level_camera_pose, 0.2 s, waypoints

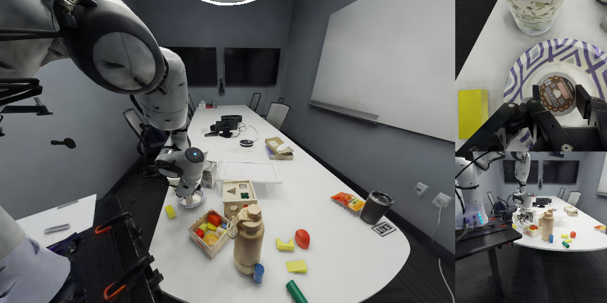R -212 545 570, -27 89 36, 83 3 55, 44. Camera 597, 0 45 89, 100 1 0
R447636393473589536583503555044

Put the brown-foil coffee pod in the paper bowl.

R450638395475589538584501554004
